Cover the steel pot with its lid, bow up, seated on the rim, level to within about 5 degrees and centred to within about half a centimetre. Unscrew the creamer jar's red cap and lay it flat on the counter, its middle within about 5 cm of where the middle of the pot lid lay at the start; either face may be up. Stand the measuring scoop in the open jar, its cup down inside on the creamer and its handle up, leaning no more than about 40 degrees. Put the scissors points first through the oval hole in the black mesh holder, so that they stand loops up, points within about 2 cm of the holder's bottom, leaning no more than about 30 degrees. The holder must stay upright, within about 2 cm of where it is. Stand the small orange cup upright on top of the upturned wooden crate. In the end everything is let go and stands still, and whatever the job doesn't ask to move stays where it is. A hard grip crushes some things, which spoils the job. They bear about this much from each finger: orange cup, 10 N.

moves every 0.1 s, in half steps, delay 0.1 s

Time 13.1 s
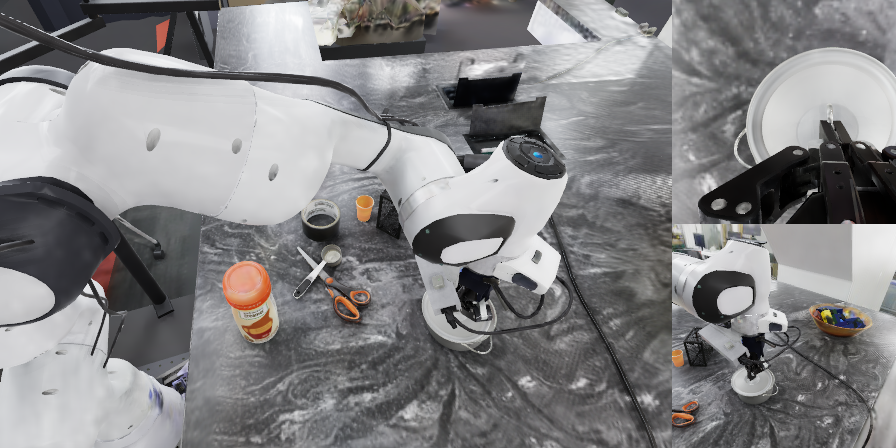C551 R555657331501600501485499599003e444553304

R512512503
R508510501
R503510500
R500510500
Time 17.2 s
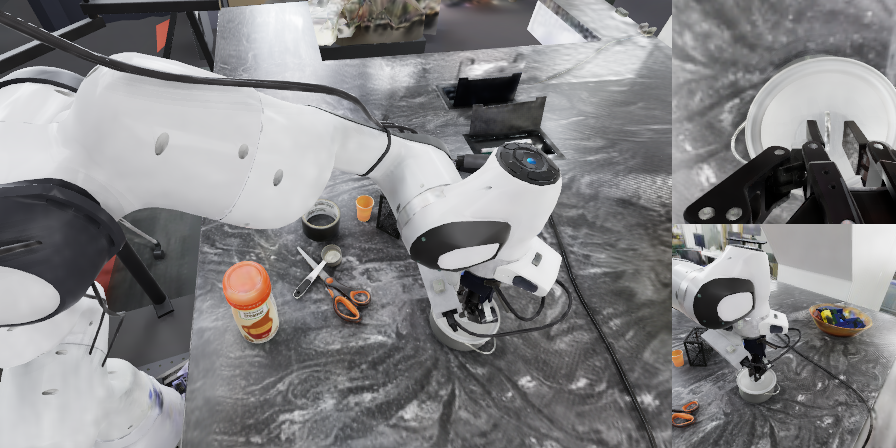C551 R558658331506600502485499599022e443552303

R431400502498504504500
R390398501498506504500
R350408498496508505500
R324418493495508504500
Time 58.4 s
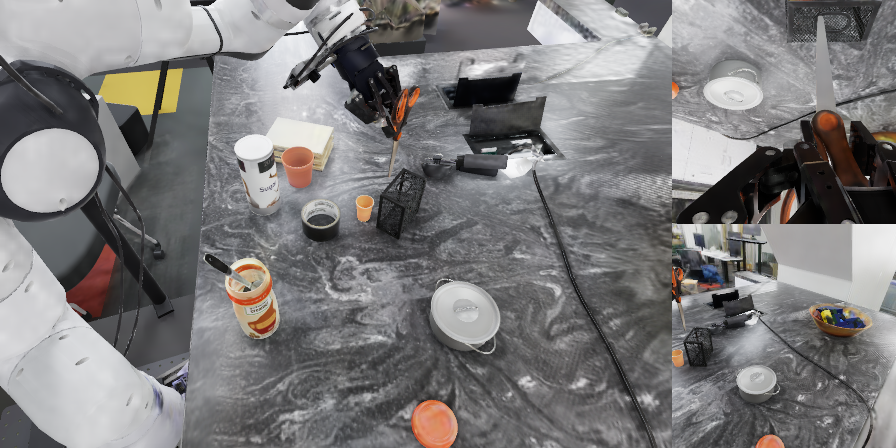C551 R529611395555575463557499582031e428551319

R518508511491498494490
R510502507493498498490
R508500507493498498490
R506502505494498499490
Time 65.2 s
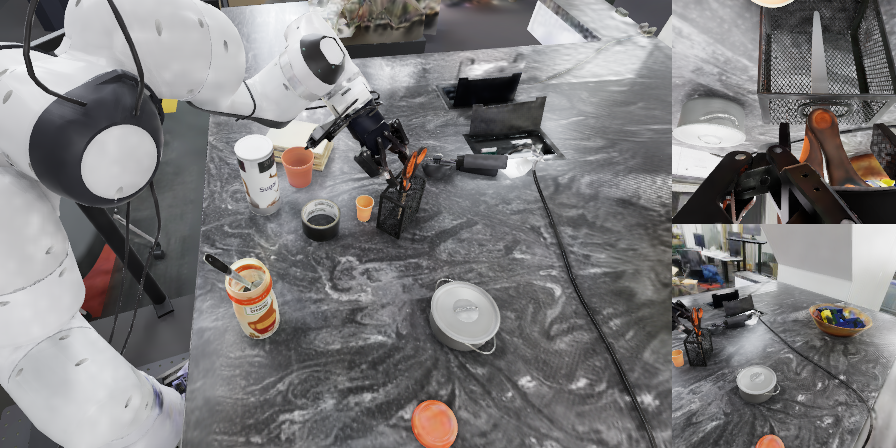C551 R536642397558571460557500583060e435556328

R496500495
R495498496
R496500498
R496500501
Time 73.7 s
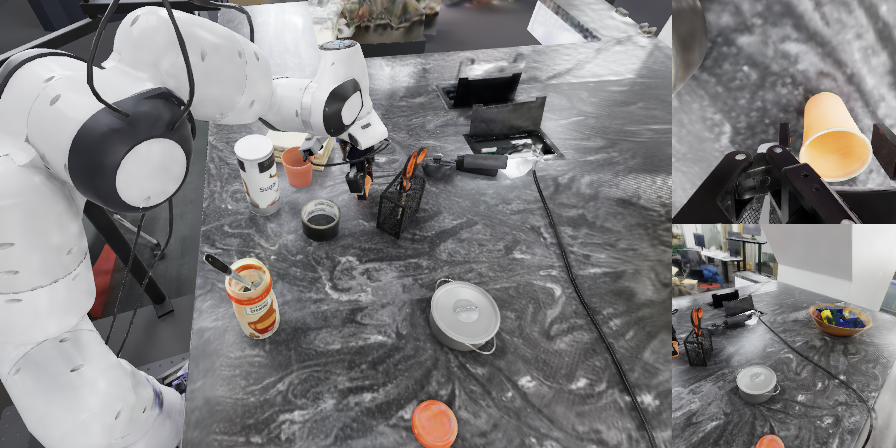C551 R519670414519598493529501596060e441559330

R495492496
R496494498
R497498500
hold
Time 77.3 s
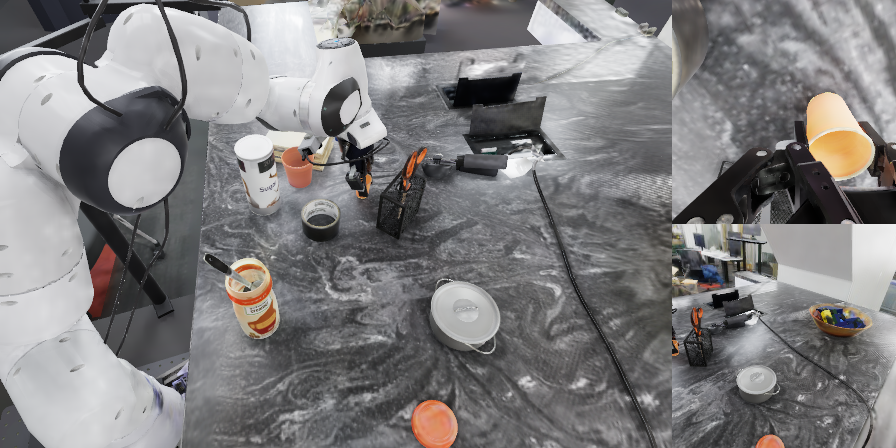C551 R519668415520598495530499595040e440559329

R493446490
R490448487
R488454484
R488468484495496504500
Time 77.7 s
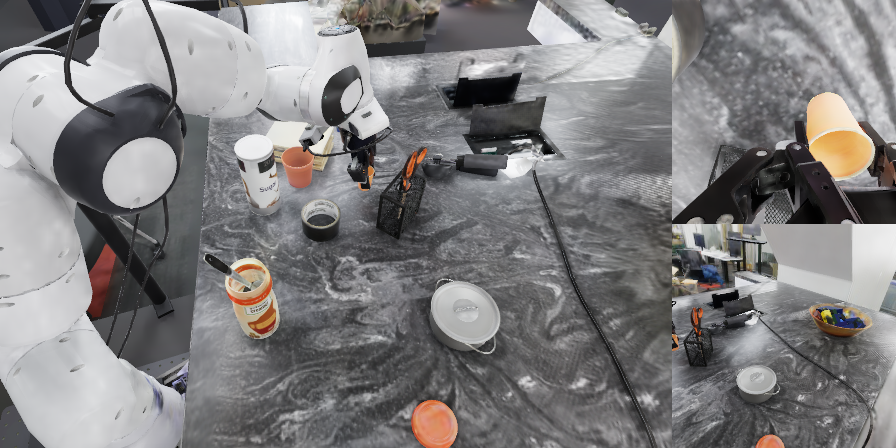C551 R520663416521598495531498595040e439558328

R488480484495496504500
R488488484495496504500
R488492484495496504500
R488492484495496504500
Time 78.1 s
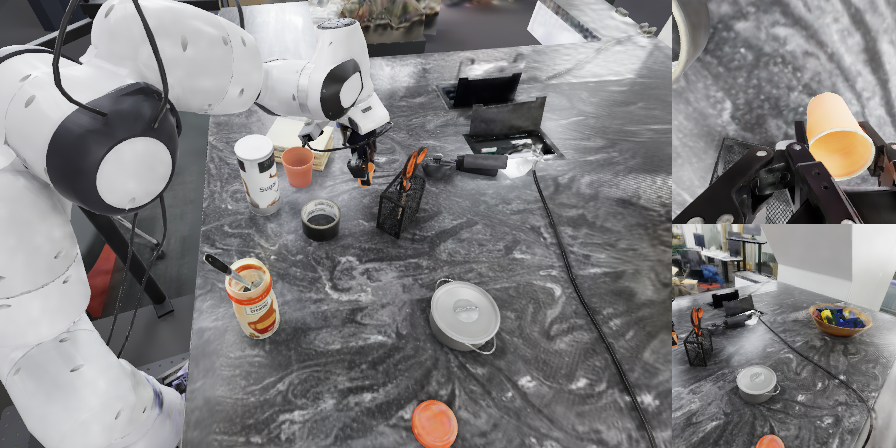C551 R520661416521598495531498595040e439557327

R489490486
R490490487
R493490490
R495494494
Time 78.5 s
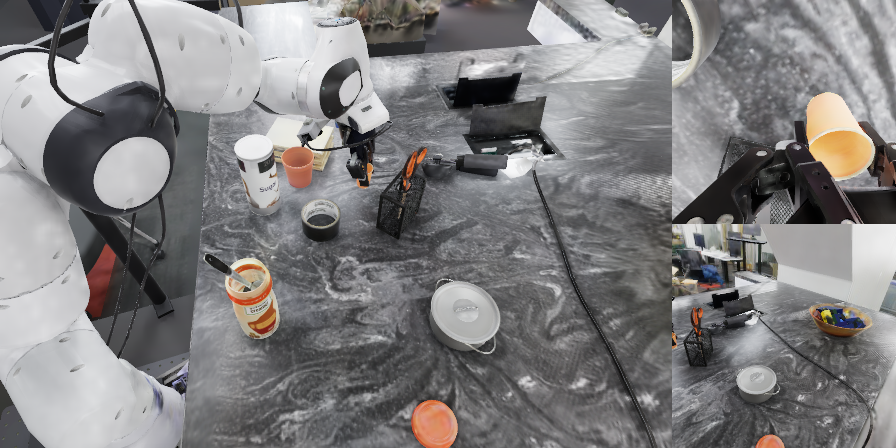C551 R519660414520598493529500596040e438557327

R498500497
R498504497
R499506498
R499506498
R499504498
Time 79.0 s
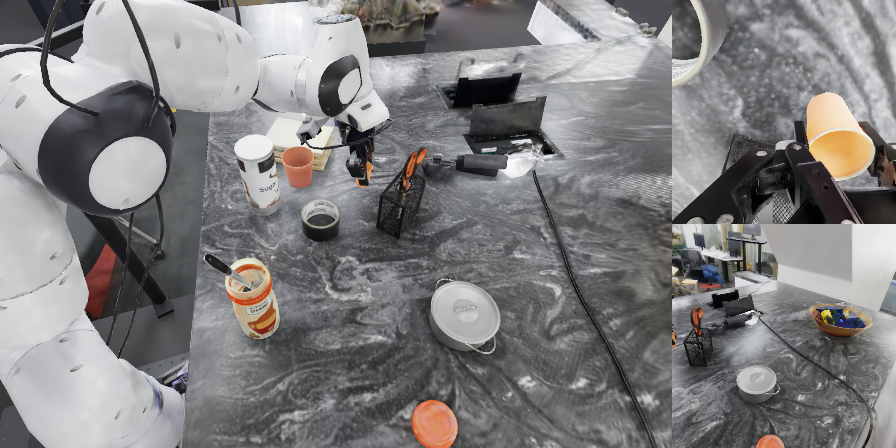C551 R518659414520598493529501596040e438557327

hold
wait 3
R498488507502496499500
R492476513502492499500
R479464531502478499500
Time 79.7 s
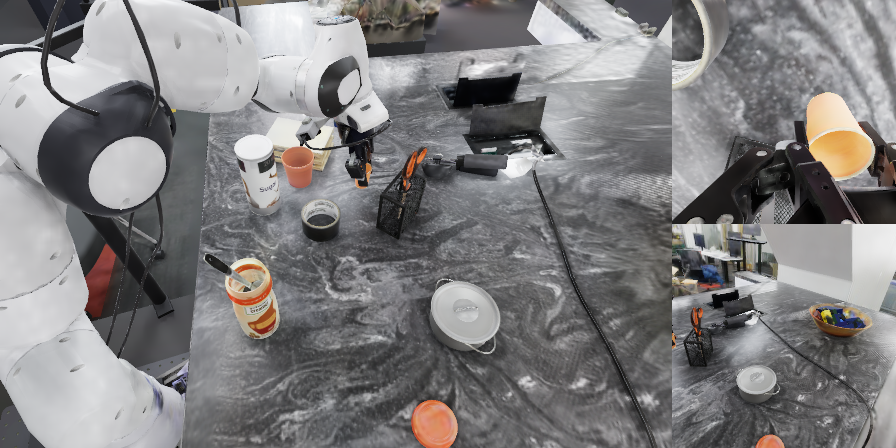C551 R518659414520598493528501596040e438557326

R467454545502466499500
R448448567500450500500
R436444584500438500500
R425446600500428500500
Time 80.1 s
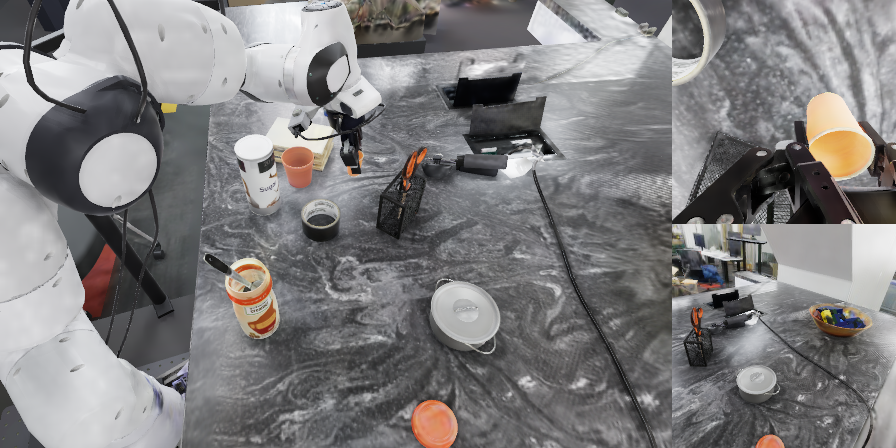C551 R513654419521598497514500599040e436555326

R420450606500420500500
R421460605498420501500
R427468603498422501500
R439480594498430501500
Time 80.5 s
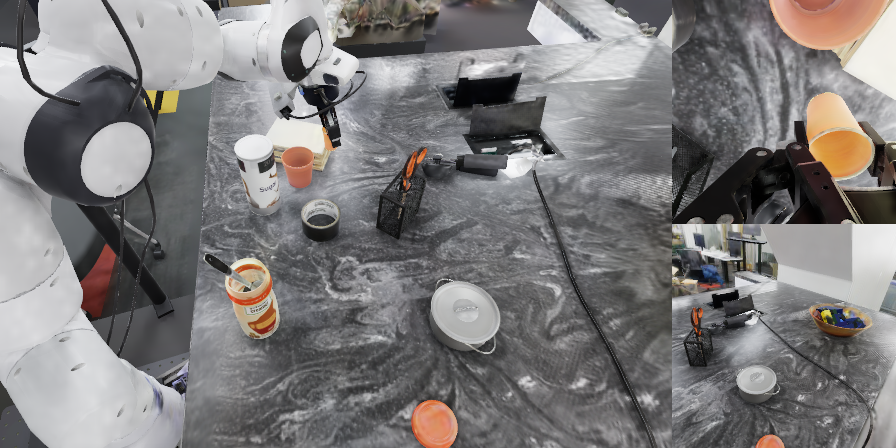C551 R498646435520598507471500596040e433555327

R447490593498436501500
R458508584498444501500
R466522578498450501500
R482540559500466500500
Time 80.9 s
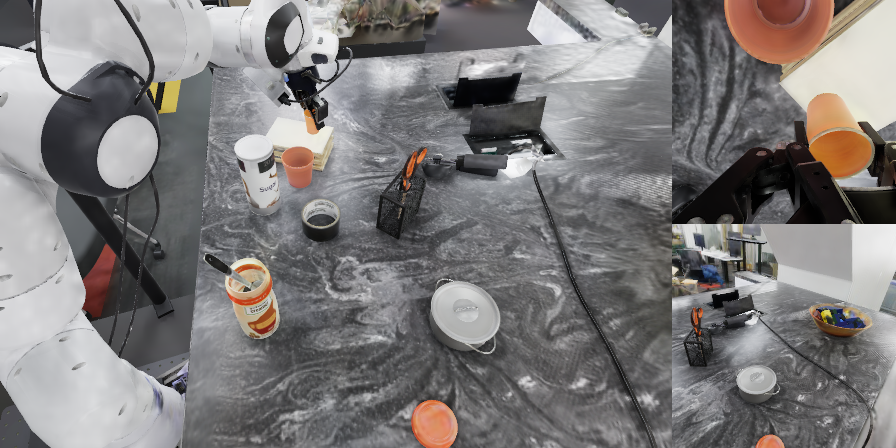C551 R488644446517598512441500581040e432556329

R495552544500480500500
R507550532502490499500
R512542526502494499500
R514528522
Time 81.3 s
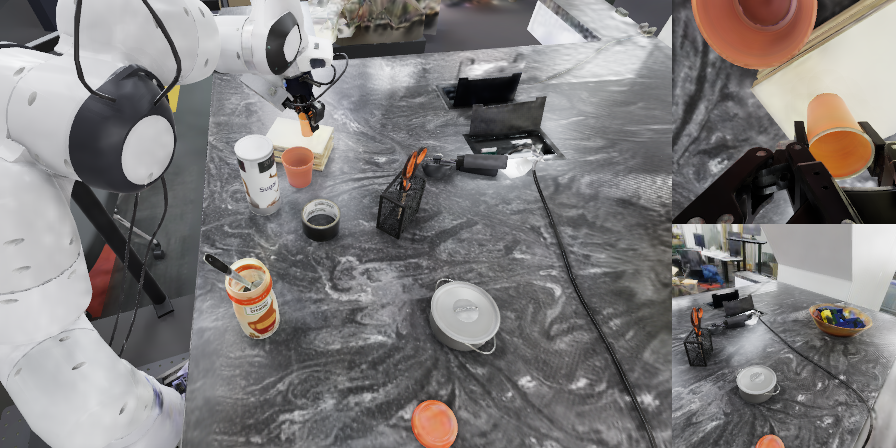C551 R484649450514598513433500574040e434558332

R513514518
R515506516
R515502516
R515502516
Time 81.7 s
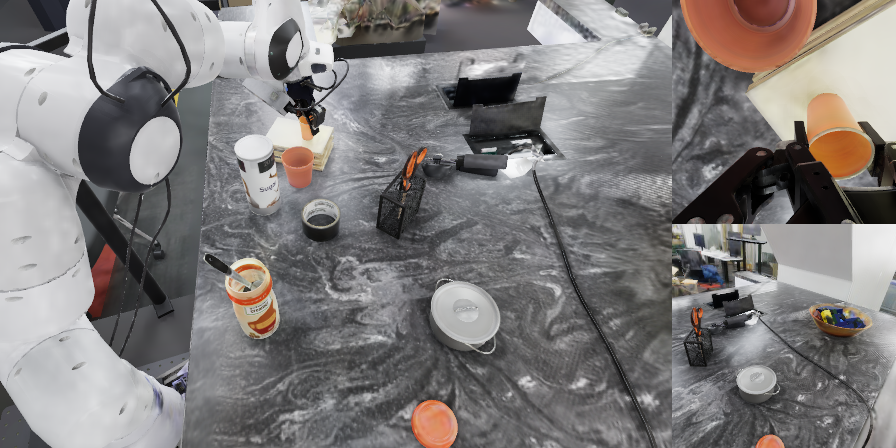C551 R484652451513598513432500574040e435559333

R514502515
R515504514
R513504510
R510504507
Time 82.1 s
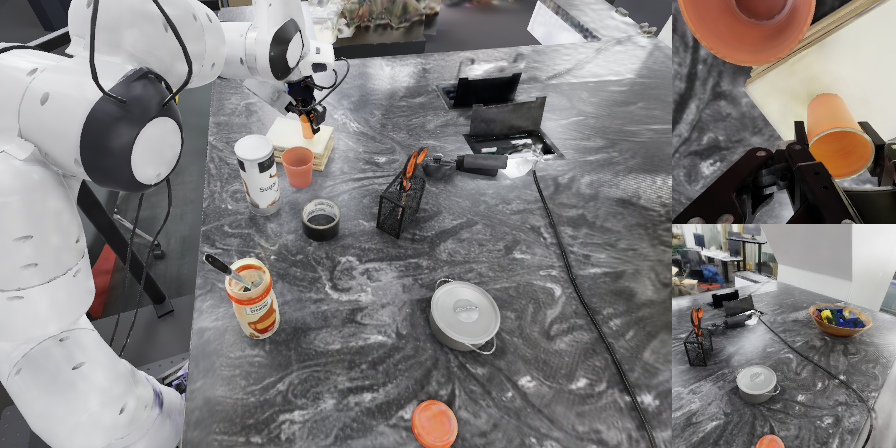C551 R485652452514598514432500573040e435559334

R506502505
hold
hold
hold
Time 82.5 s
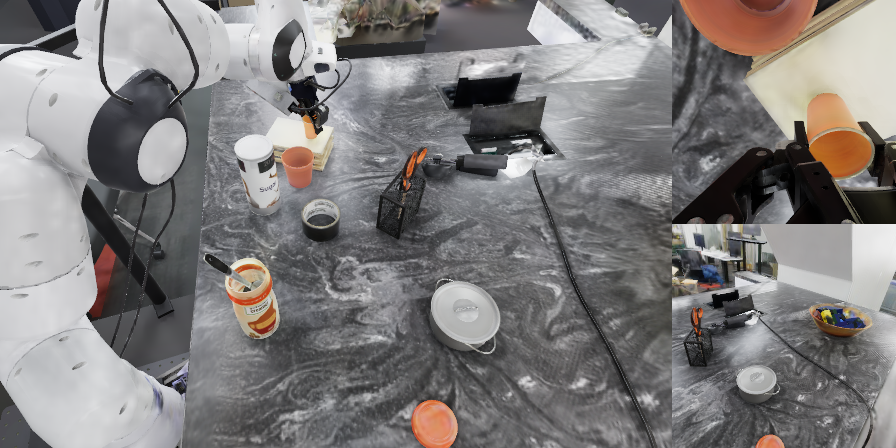C551 R486653453515598514432500573040e436560335

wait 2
R499500496
R499500496
R499500496
R499500496
R499500496
R498500497
R498500497
R498500497
R498500497
R498500497
R498500497500502500518
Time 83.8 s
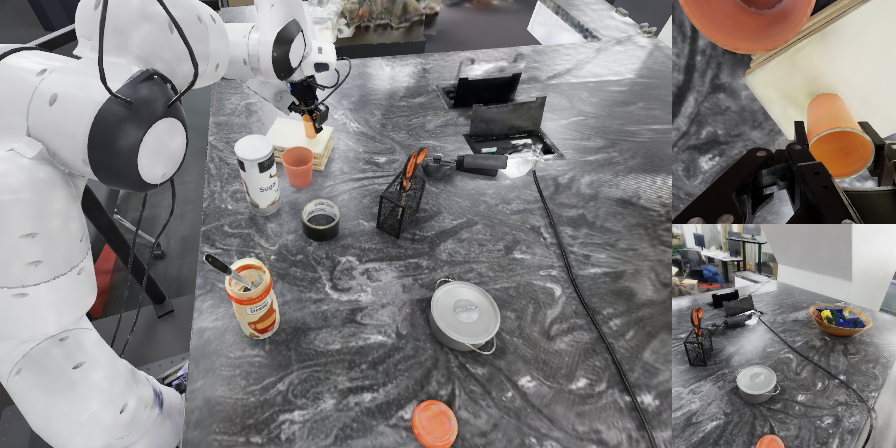C551 R486653453515598514432500573040e436560335

R498500497500502500518
R498500497500502500515
R498500497500500500506
R498500497
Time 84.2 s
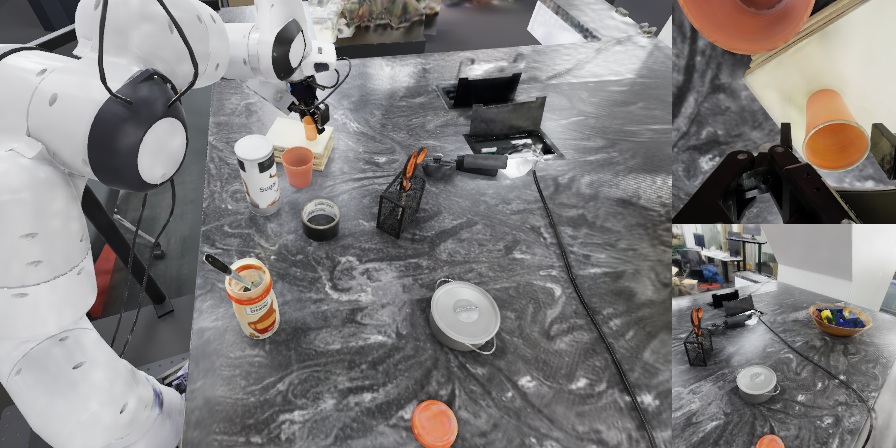C551 R486653453515598514432500573059e436560335

hold
hold
hold
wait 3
R500482500
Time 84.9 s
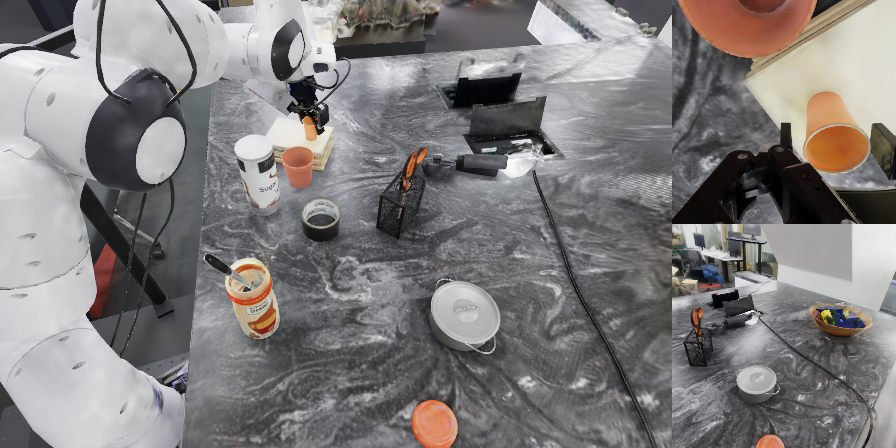C551 R486653453515598514432500573059e436560335

R501468502
R509440496
R518418487
R552418453
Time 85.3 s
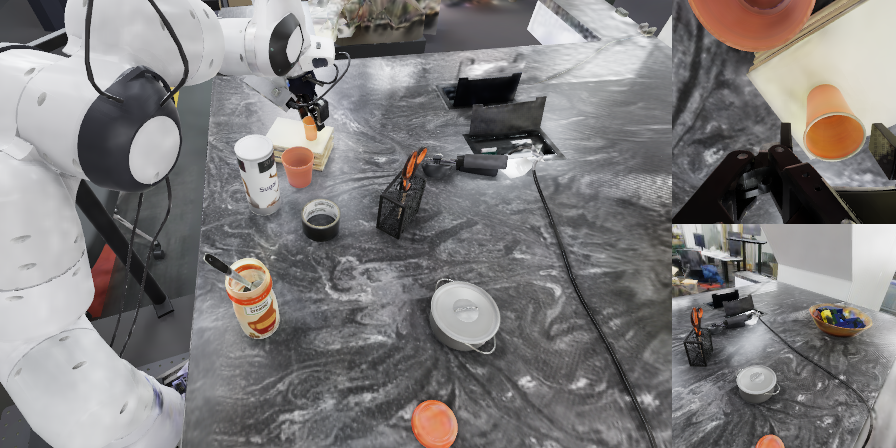C551 R486648452517598514432501573059e435559333

R585426420
R551440399499498506500
R503450385499498506500
R430466415499496506500
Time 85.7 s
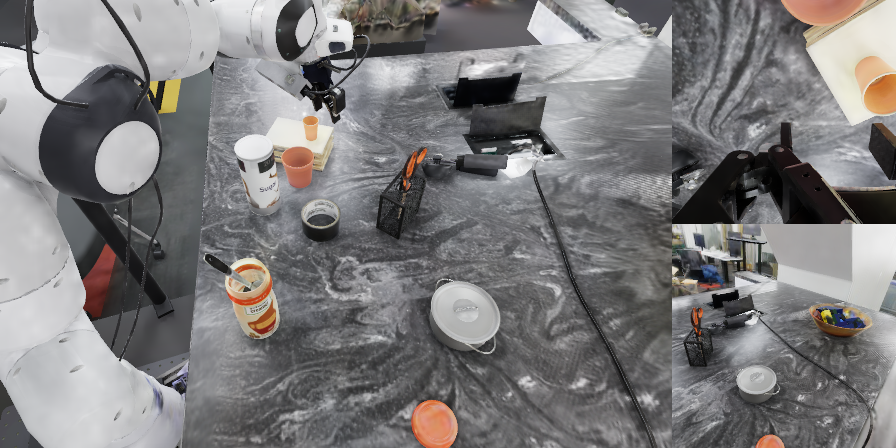C551 R497637442518597514433501574059e432555326

R380476448499496506500
R379484476498496504500
R400494491
R439500496
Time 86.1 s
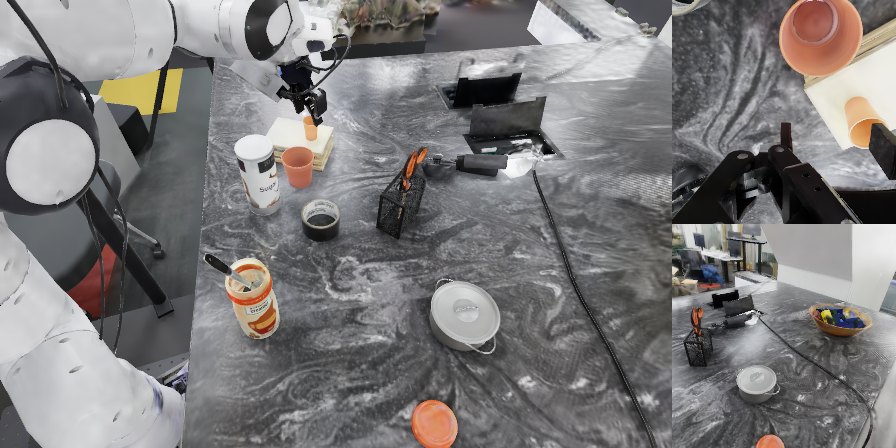C551 R484633435517598514432502573059e424550318

R473502498
R493502498
R498502501
hold
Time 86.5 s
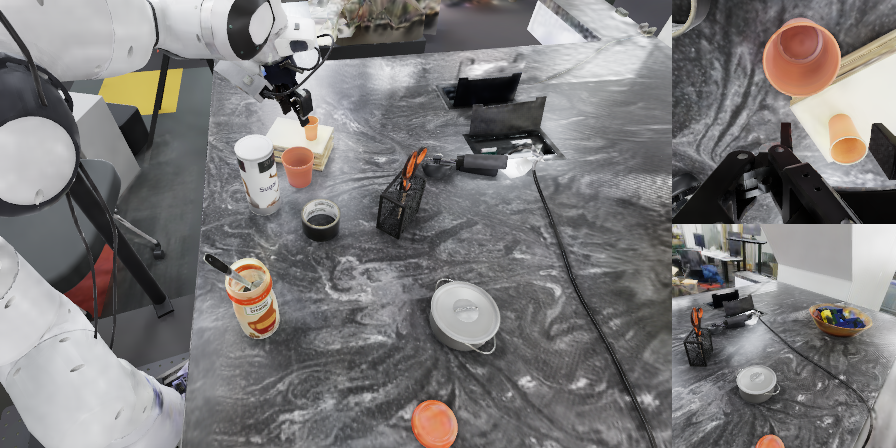C551 R479633434517598513432502573059e422549316

hold
R498498504
R498498504
R498498504
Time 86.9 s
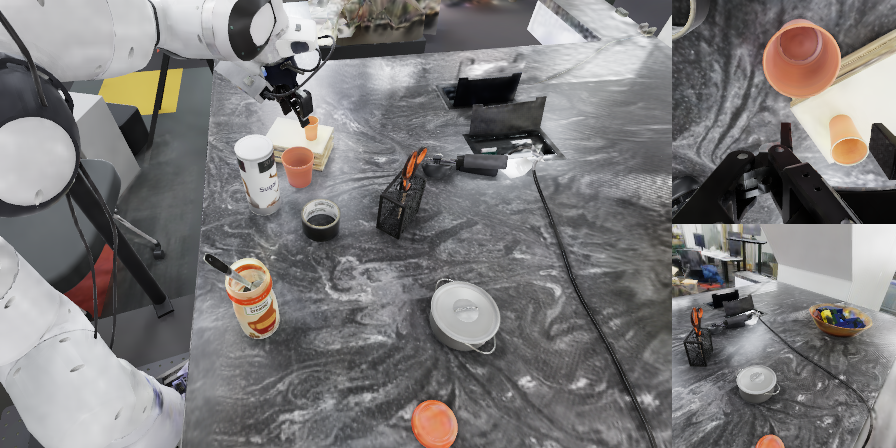C551 R479633434516598514433501574059e422549316

R499498506
R499498506
R499498506
R501498504
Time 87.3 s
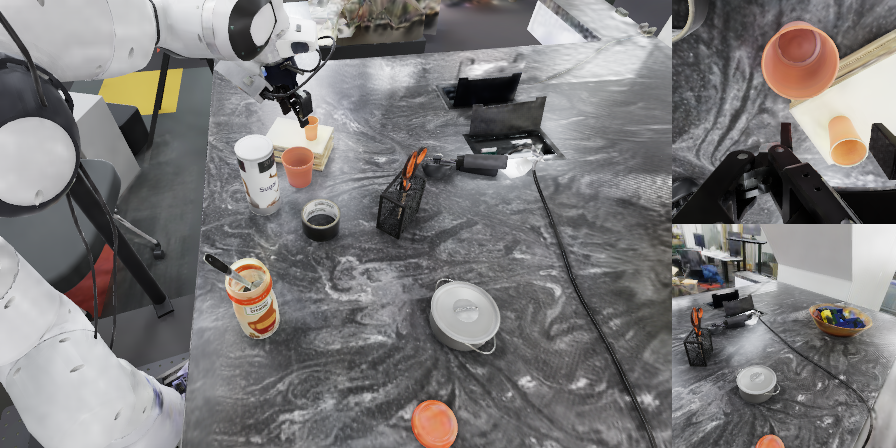C551 R478633434516598513433501574059e422549316

R501500504
R502500503
R502502503
R502502503
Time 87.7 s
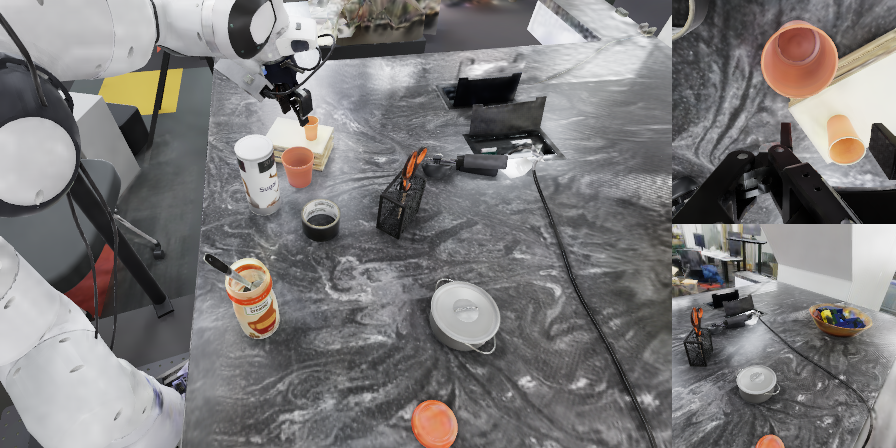C551 R478632434516598514432501573059e422549316

R501502502
R501502502
hold
hold
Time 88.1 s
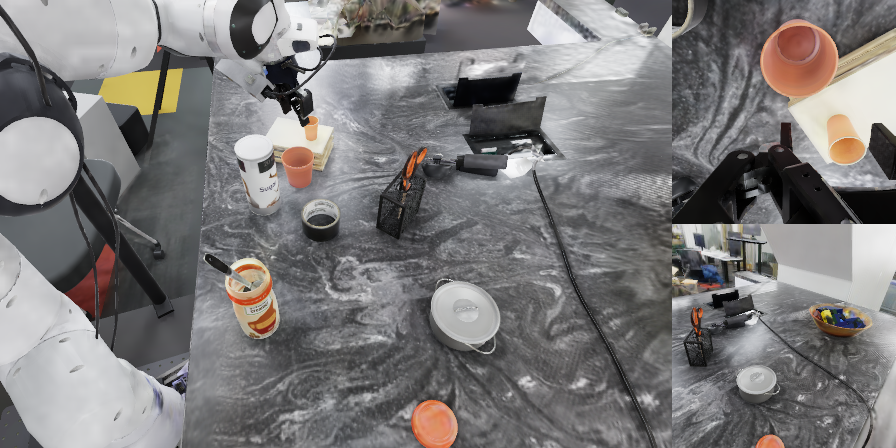C551 R479633434515598513432501573059e422549316

hold
hold
hold
hold
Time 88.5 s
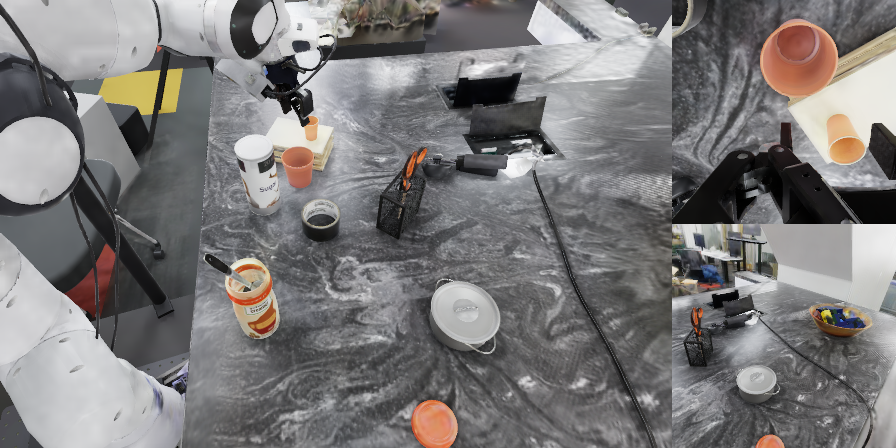C551 R479633434515598514432500573059e422549316

hold
hold
hold
hold
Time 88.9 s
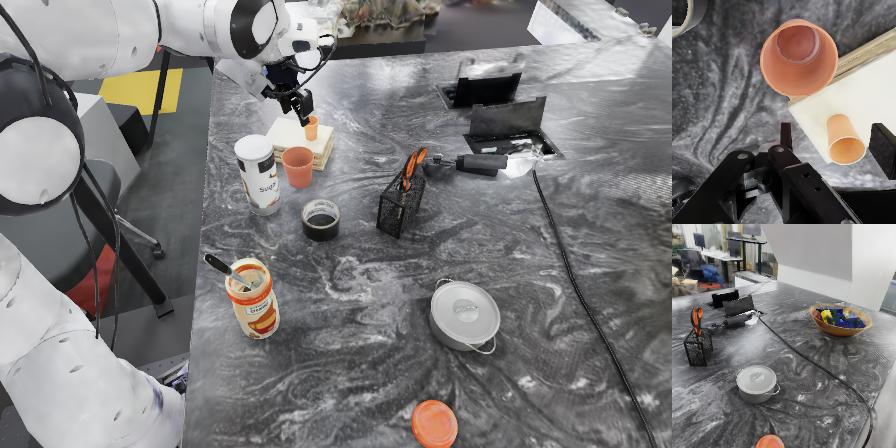C551 R479633434515598514432500573059e422549316

hold
hold
hold
hold
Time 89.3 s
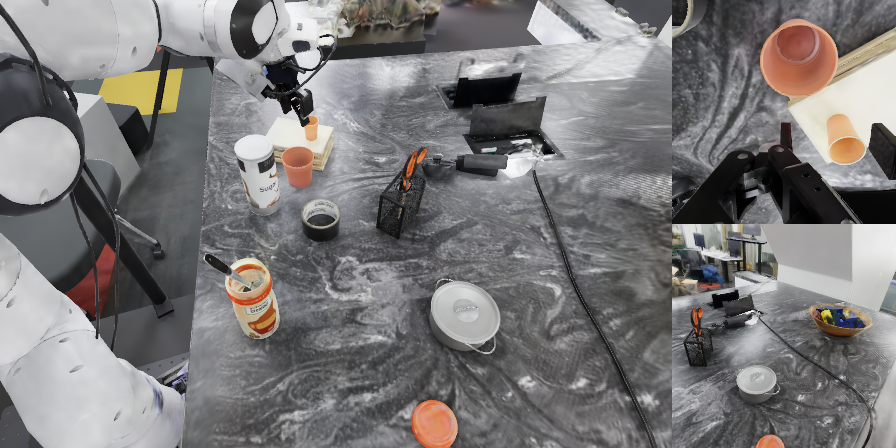C551 R479633434515598514432500573059e422549316

done
